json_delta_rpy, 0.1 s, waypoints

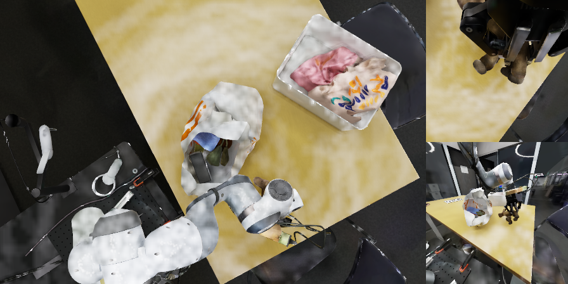R 511 -278 113, -17 -38 -91, 55 -80 23, 25. Camera 447 13 1370, 4 6 -100, 83 -55 0

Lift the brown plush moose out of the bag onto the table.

{"arm": {"position": {"x": 8.7, "y": -9.4, "z": -12.2}, "rotation": {"roll": -0.3, "pitch": -0.2, "yaw": 0.3}, "grip": 0.00}}
